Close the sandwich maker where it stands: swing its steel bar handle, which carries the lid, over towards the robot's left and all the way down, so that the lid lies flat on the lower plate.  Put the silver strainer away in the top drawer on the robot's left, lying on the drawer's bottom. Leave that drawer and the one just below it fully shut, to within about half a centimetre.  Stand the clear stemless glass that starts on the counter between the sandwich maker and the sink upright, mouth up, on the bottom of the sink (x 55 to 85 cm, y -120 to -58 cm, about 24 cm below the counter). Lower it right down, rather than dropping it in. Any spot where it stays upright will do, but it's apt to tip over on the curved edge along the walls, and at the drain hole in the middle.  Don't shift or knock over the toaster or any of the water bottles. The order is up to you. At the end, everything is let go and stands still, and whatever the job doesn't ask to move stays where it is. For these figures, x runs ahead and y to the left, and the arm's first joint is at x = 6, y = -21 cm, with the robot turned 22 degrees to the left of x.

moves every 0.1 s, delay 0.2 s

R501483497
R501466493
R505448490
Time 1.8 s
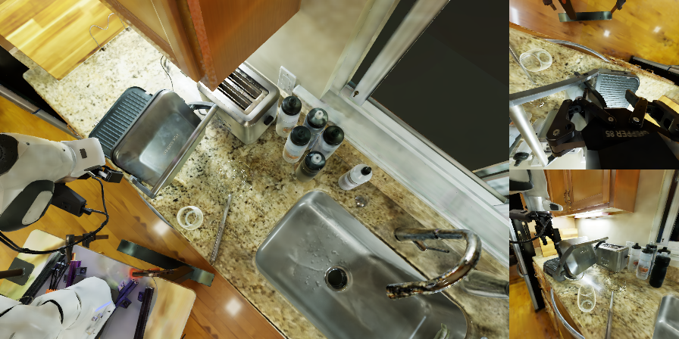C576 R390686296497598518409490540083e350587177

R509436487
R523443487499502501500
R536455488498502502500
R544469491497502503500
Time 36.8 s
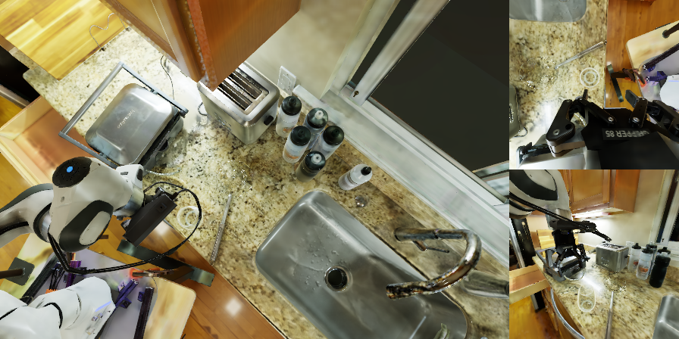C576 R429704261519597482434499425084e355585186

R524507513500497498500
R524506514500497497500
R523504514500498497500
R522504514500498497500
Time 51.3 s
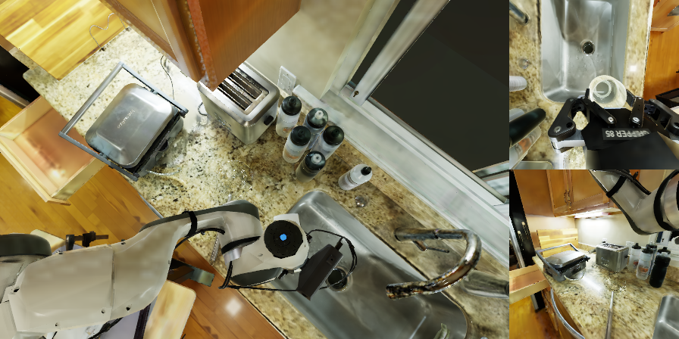C576 R530710231521596482436500423076e406607222

R528551492
R523554495
R520556497
R516556498
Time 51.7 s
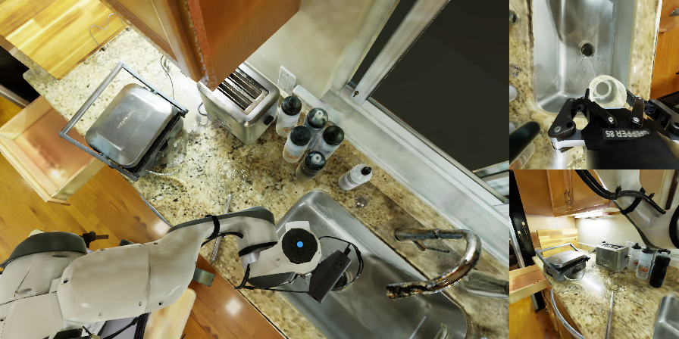C576 R536721227519596481436498423076e414616223

R514556498
R512557498502501498490
R511556498502501498490
R511556498502501498490
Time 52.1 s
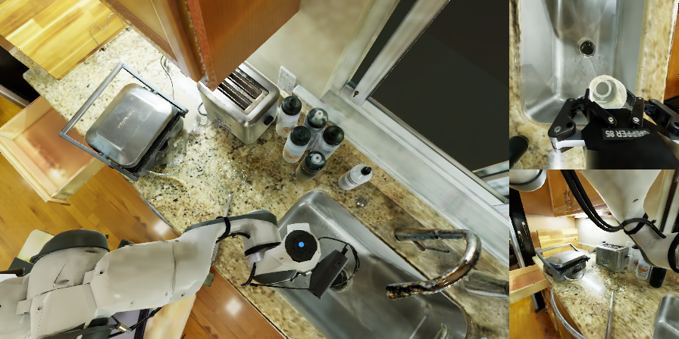C576 R539735227519596480436497423076e419624224

R511557498502501498490
R510556498502501497490
R510557498502502497490
R509559498503502498490
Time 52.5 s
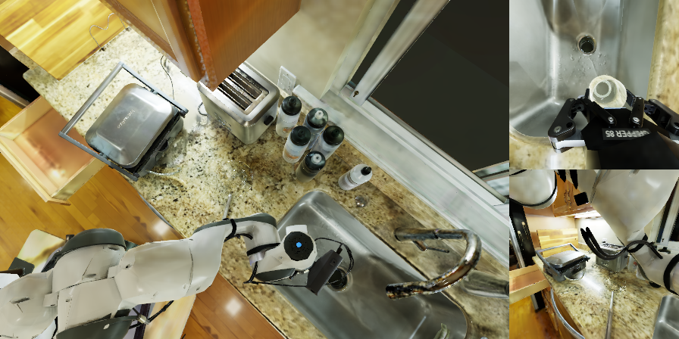C576 R540749226519596480437497422076e424632225

R509558499503503498490
R509558499503503498490
R509559499503503497490
R508552500503503497490
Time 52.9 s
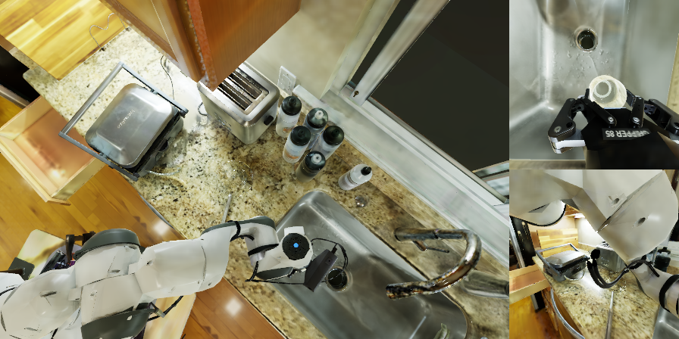C576 R540764225519596481438496422076e428641225

R507545500503503497490
R506539501503503497490
R506535501503504497490
R506533501503504498490
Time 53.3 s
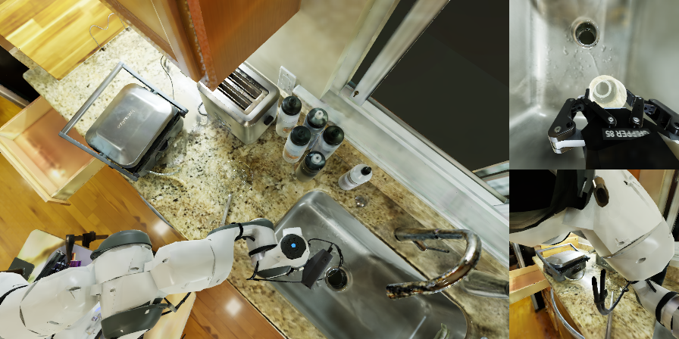C576 R541776225519596481438497421076e430650225

R505527500503504498490
R504526500503504498490
R503525499503504498490
R503524499503504498490
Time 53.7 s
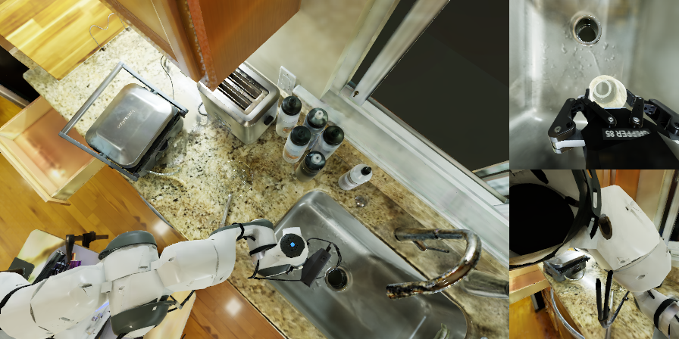C576 R542782225520596481438497421076e431656224

R503523499503503498490
R502522499503503498490
R502522499503504498490
R502522499503504498490
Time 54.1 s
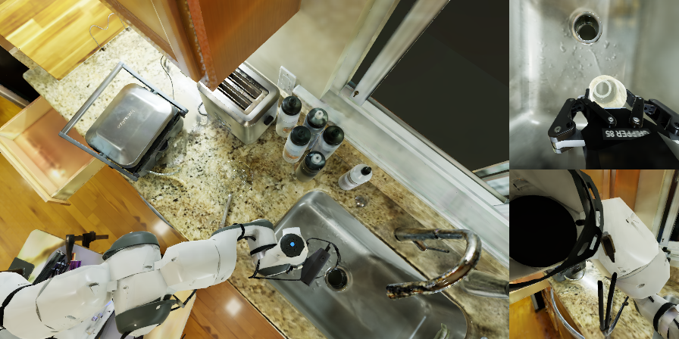C576 R542786225520596481438497421076e432659224

R502521499503504498490
R502519499503504498490
R501516499503503498490
R501513499503503498490
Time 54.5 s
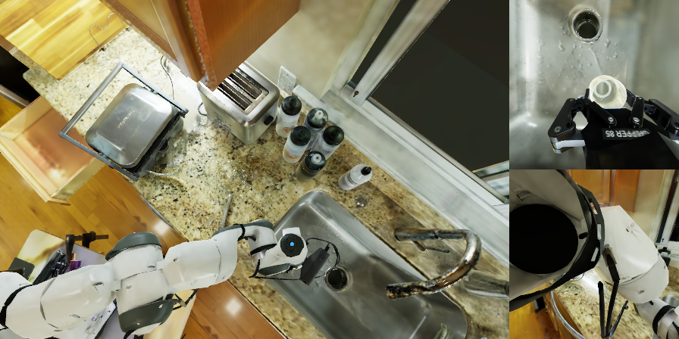C576 R542789225520596480438497421076e432662224

R501512499503504498490
R501511499503504498490
R501512499503504498490
R500511498502503498490
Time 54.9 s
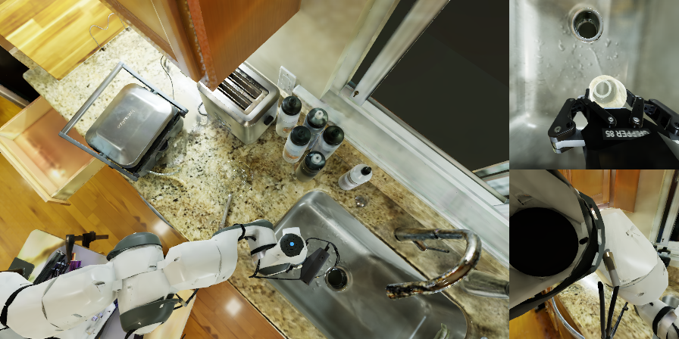C576 R542789226520596481438497422076e432663224

R500508498
R500504499
R499503500
R498503500
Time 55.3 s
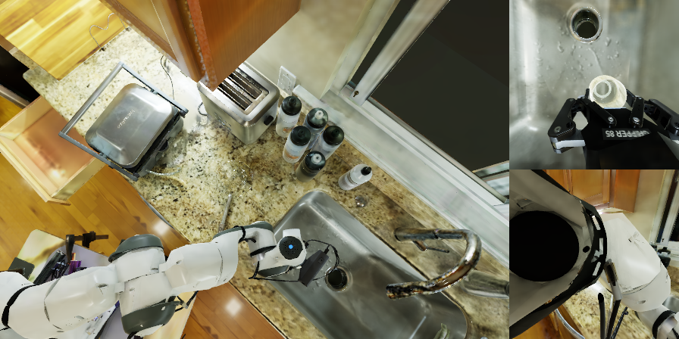C576 R543791225521596483436500424076e433664222

R498503500
R498503500
R498503500
R498503499
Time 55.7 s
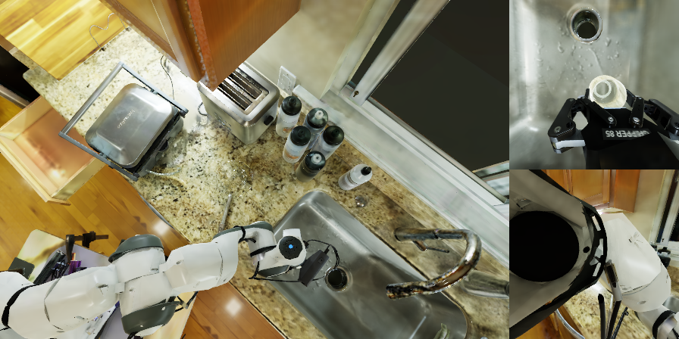C576 R543791225521596482435500424076e433664222

R498503499
R498503499
R498503499
R498503499500500500514
R498503499500500500508
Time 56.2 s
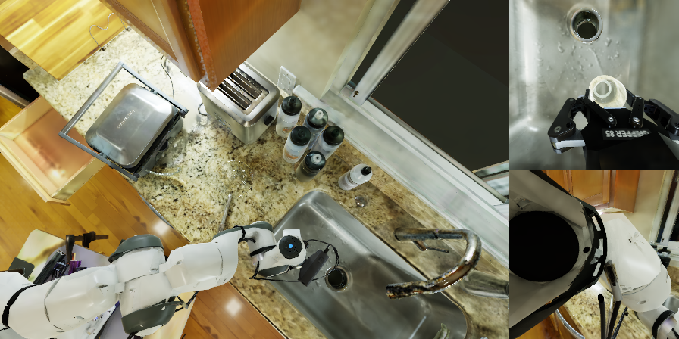C576 R543791225521596482436500424076e433664222

R498503499500500500508
R499502499
R501496499
R503492500
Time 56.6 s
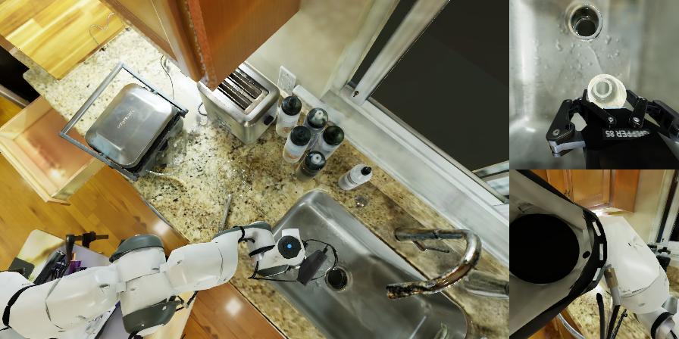C576 R542794225521596482436500423084e433665222

R504491500
R503491499
R501493499
R498495499
